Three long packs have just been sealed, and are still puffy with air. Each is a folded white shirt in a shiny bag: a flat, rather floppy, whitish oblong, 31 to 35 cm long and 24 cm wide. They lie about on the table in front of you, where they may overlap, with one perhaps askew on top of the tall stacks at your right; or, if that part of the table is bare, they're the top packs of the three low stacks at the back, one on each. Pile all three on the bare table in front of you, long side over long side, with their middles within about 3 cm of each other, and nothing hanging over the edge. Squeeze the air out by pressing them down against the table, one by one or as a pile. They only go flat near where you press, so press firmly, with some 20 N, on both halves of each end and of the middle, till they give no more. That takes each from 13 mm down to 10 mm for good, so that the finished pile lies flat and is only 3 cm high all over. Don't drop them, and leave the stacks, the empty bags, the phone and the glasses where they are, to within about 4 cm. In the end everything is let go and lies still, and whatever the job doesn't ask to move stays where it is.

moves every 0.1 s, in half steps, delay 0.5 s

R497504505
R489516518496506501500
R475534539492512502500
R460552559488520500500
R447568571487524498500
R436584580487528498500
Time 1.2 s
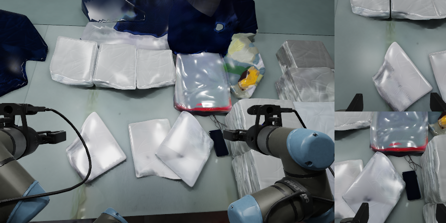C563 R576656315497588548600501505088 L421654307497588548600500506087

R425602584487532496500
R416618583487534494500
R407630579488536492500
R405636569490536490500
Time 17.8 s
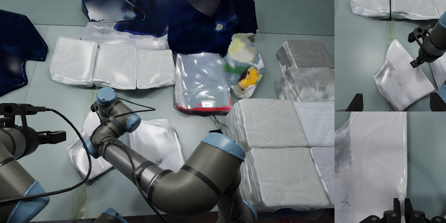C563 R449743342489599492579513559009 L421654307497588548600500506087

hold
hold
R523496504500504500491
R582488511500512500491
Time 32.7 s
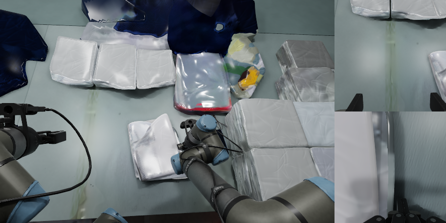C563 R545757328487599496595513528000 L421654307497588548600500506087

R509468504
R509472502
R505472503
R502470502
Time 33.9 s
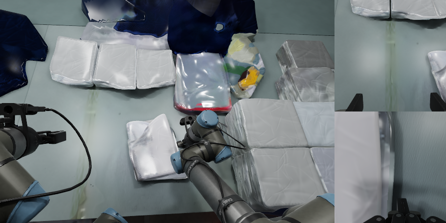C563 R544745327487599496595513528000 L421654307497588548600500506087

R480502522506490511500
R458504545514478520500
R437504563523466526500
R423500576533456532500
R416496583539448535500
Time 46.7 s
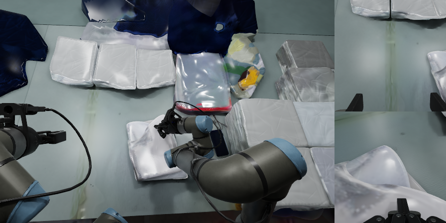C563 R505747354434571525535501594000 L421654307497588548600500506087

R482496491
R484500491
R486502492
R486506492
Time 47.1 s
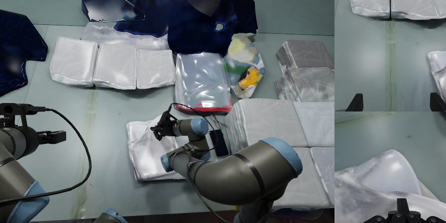C563 R500747351434571525535501594000 L421654307497588548600500506087

R491508494
R491508494
R491506496
R491506496
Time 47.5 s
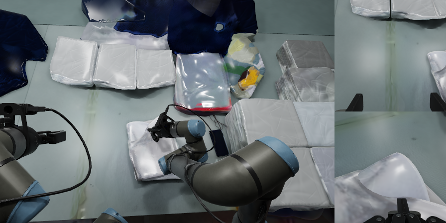C563 R497747349434571525535500594000 L421654307497588548600500506087

R493506497
R493504497
R493504497
R493502497
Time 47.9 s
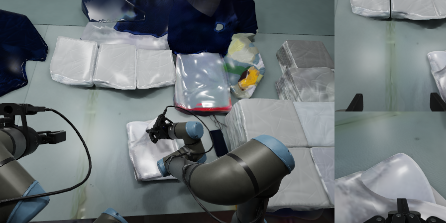C563 R495748348434571525535500594000 L421654307497588548600500506087

R495504497
R495502497
R497502496
R498502498
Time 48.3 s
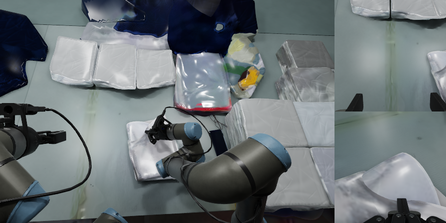C563 R494749348434571525535500594000 L421654307497588548600500506087

R500504500
R500504502
R500504502
hold
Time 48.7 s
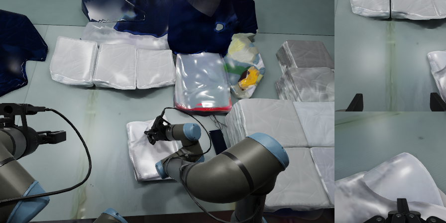C563 R493750347434571525535500594000 L421654307497588548600500506087

R500504500
R500504500
R500506500
R500506500
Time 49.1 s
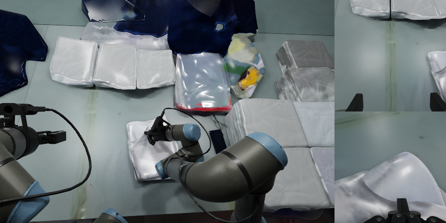C563 R493751347434571525535500594000 L421654307497588548600500506087

R500506500
R500506500
R500504500
R502504500
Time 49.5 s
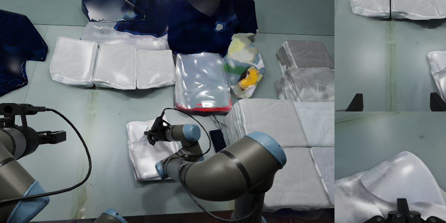C563 R493751347434570525535500594000 L421654307497588548600500506087

R502504500
R502504500
R502504500
R502504500
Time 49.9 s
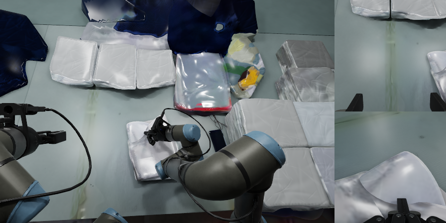C563 R493752347433570525535500594000 L421654307497588548600500506087

R502504500
R502504500
R502504500
R502504500
R502504500
R502504500
R500496492
R499486484
R499478476
R497472476
R498472478
R497476482
R496486478
R497494472
R496496468
R496494470
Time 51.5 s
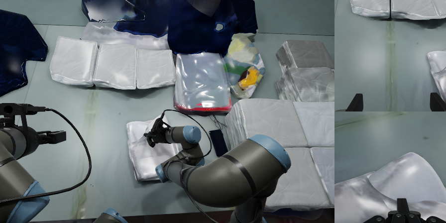C563 R493748343434571525535500594000 L421654307497588548600500506087

R494494471
R497496472
R497496474
R497496482
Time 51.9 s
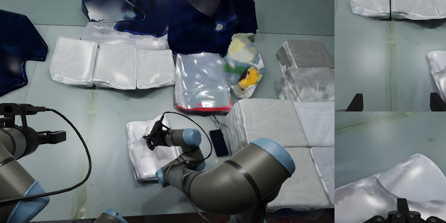C563 R492747339434571525535501594000 L421654307497588548600500506087

R497498484
R497502486
R497506486
R498508488
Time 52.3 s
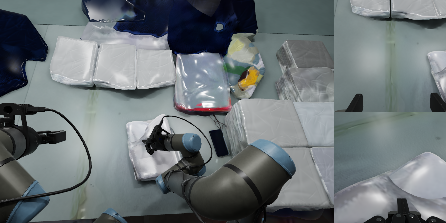C563 R492747333434571525535501594000 L421654307497588548600500506087

R498508488
R500506490
R498504490
R498504492
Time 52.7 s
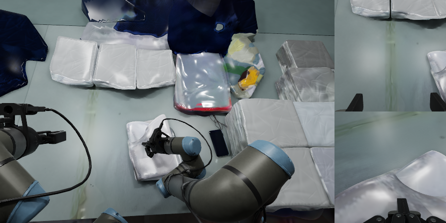C563 R491747330434571525535500594000 L421654307497588548600500506087

R498504492
R499504494
R499504494
R499502494
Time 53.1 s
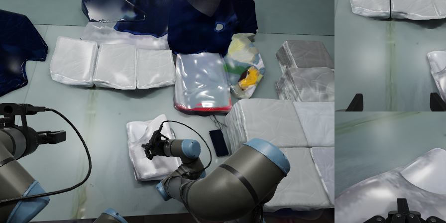C563 R491749328434571525535500594000 L421654307497588548600500506087

R499502494
R499502496
hold
R500504500
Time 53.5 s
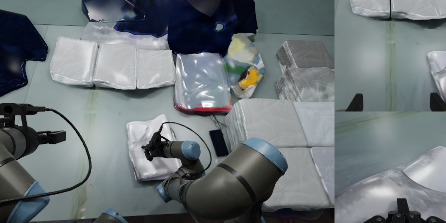C563 R491750327434571525535500594000 L421654307497588548600500506087

R500504500
R500506500
R500504500
R500506500
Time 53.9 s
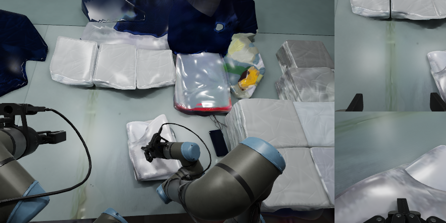C563 R491750326434571525535500594000 L421654307497588548600500506087

R500506500
R500506500
R500506500
R500506500
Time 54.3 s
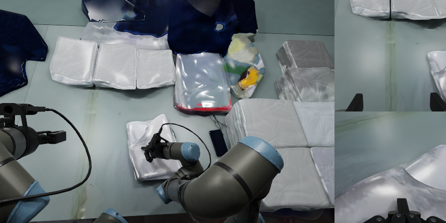C563 R491751326434570525535500594000 L421654307497588548600500506087

R500506500
R502504500
R502504500
R502504500
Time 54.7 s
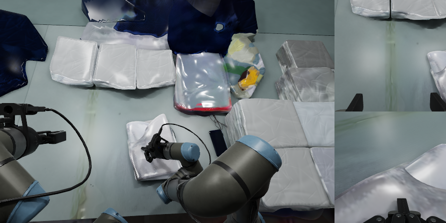C563 R491751326433570525535500594000 L421654307497588548600500506087

R502504500
R502504500
R502504500
R502504500
R502504500
R502504500
R502504500
R502504500
R502504500
R504496489
R504488481
R507480474
R506476478
R506474478
R506474477
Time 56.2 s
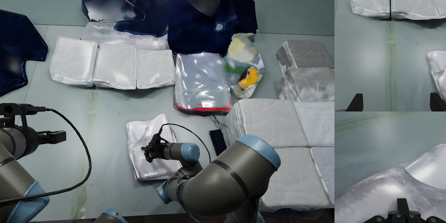C563 R491751326433570525535500594000 L421654307497588548600500506087

R503482485
R504490481
R506498477
R508498468
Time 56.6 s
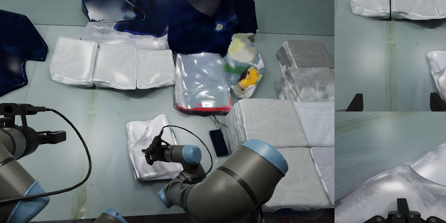C563 R492749322434571525535500594000 L421654307497588548600500506087

R506496470
R506496470
R506496468
R508496468
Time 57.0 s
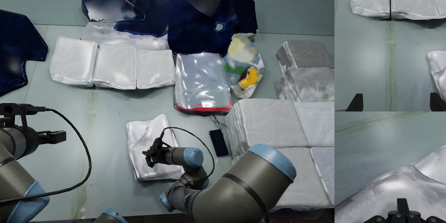C563 R493746318434571525535500594000 L421654307497588548600500506087

R506496477
R506498478
R504502481
R506504477
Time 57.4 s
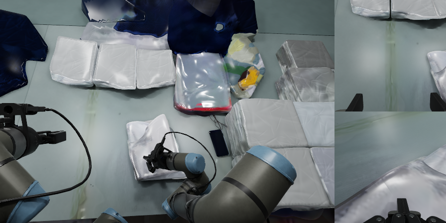C563 R494747312434571525535500594000 L421654307497588548600500506087

R504504479
R504504481
R505504483
R505504485
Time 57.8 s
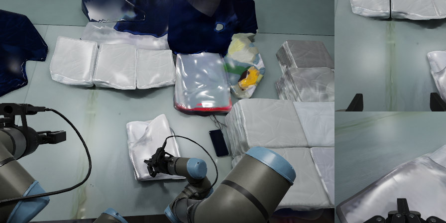C563 R496747308434571525535500594000 L421654307497588548600500506087

R503502485
R502502487
R502502489
R502502489
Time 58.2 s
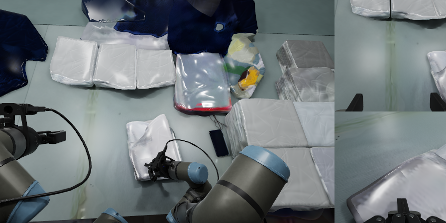C563 R497748304434571525535500594000 L421654307497588548600500506087

R502502491
R502502491
R501500496
R500502498
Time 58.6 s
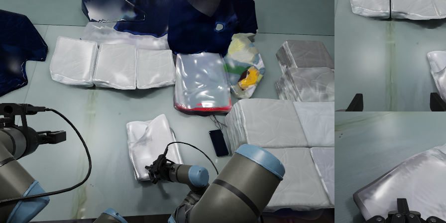C563 R497748301434571525535500594000 L421654307497588548600500506087

R500502500
R500504500
R500504500
R500504500
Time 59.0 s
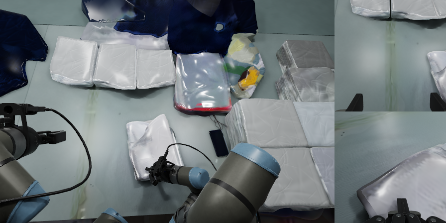C563 R498749300434571525535500594000 L421654307497588548600500506087

R500504500
R500504500
R500504500
R500504500
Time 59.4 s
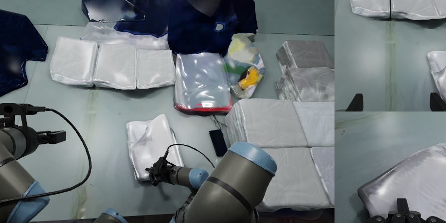C563 R498750299434571525535500594000 L421654307497588548600500506087

R500504500
R500506500
R500506500
R500504500
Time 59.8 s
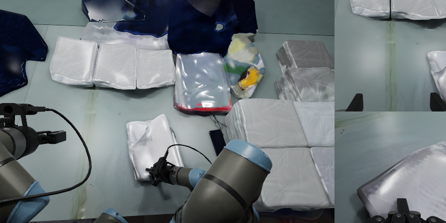C563 R498751299434571525535500594000 L421654307497588548600500506087

hold
hold
hold
hold
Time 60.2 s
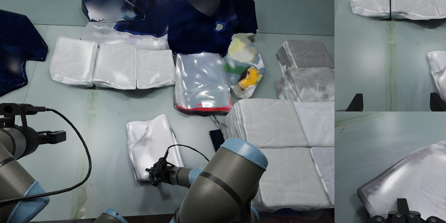C563 R498751299434570525535500594000 L421654307497588548600500506087

R500504500
R500504500
R500504500
hold
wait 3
